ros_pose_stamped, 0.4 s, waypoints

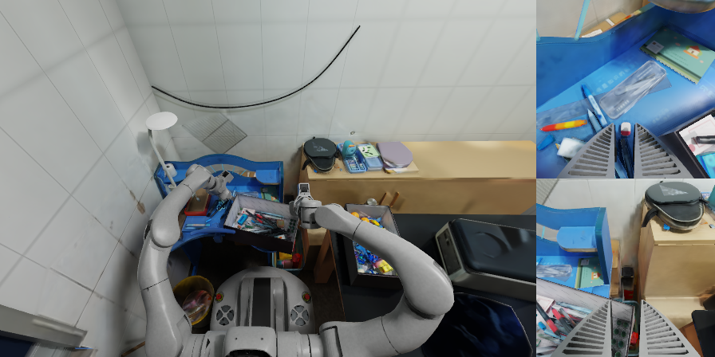R 552 -178 205, 67 0 -74, 0 -100 0, 38. L 704 159 54, 33 -27 -90, -64 -77 0, 26. Camera -73 -59 1041, 69 2 -73, 0 -100 -2
right_pose: {position: {x: 0.5524, y: -0.1779, z: 0.2055}, orientation: {x: -0.934, y: 0.003, z: -0.358, w: 0.001}}
right_gripper: {position: 0.0383}
left_pose: {position: {x: 0.7037, y: 0.1590, z: 0.0536}, orientation: {x: 0.918, y: -0.329, z: 0.208, w: 0.075}}
left_gripper: {position: 0.0256}

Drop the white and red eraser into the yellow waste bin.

right_pose: {position: {x: 0.5523, y: -0.1779, z: 0.2054}, orientation: {x: -0.934, y: 0.003, z: -0.358, w: 0.001}}
right_gripper: {position: 0.0399}
left_pose: {position: {x: 0.7084, y: 0.1523, z: 0.0408}, orientation: {x: 0.917, y: -0.331, z: 0.211, w: 0.077}}
left_gripper: {position: 0.0249}
